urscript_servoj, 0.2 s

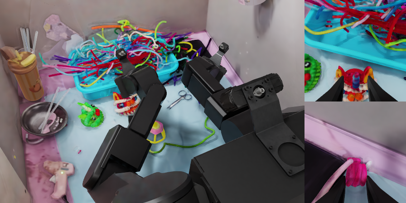R joints -38 -4 1 -51 -11 -72 31, 548 -317 14, 29 -66 -70, -93 -36 -4, 29. L joints 39 -2 -50 77 14 56 -68, 563 43 108, 68 9 -73, 14 -99 0, 32. Camera -147 288 929, 57 -28 -77, -43 -90 0
servoj([-0.6549, -0.0768, 0.0249, -0.8825, -0.1915, -1.2580, 0.5330]) # right
rq_move(182) # right
servoj([0.6826, -0.0390, -0.8767, 1.3510, 0.2434, 0.9756, -1.1788]) # left
rq_move(174) # left

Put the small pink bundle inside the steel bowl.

servoj([-0.6275, -0.0723, 0.0539, -0.9254, -0.1505, -1.2792, 0.5630]) # right
rq_move(195) # right
rq_move(173) # left
